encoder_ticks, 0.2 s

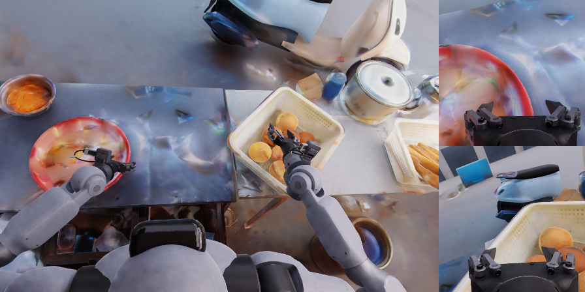R joints -90 21 55 125 101 -18 34, 526 -414 271, 90 -8 -42, -21 -94 -28, 79. L joints 41 -36 13 -112 -76 42 -35, 516 177 42, 62 -22 -75, -33 -94 0, 90. Camera -6 0 1096, 47 -18 -86, -10 -98 16
1027,2292,2676,3465,3195,1848,2438,79,2509,1635,2199,769,1181,2525,1650,90

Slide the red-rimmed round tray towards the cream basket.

1089,2274,2569,3423,3191,1943,2437,71,2445,1627,2277,804,1170,2511,1657,90
